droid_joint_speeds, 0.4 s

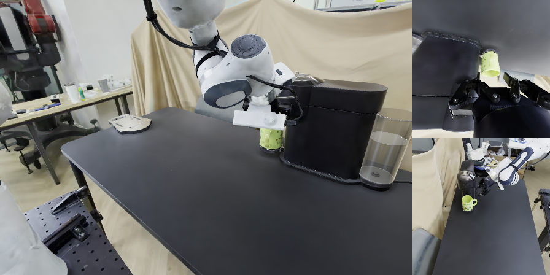R joints -45 39 42 -120 22 189 -59, 718 -68 177, 65 18 -74, -30 95 -3, 67. Camera 89 -421 472, 61 65 -45, 71 -71 -6

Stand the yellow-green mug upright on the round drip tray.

[0.01, 0.00, -0.01, 0.01, 0.02, 0.00, 0.00, 0.20]
